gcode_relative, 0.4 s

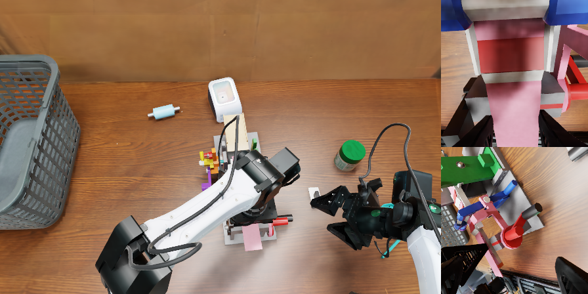R 215 -198 175, 32 62 -72, -48 -55 -68, 83. L 222 -28 141, -3 0 -100, 9 -100 0, 39. Camera 20 36 866, 48 0 -88, -2 -100 -1

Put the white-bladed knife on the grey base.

T1 G91 G1 X0.0 Y0.0 Z0.0 A0.0 B0.0 C0.0 S83.9
T2 G91 G1 X9.4 Y1.4 Z0.0 A0.0 B0.0 C-0.1 S0.0
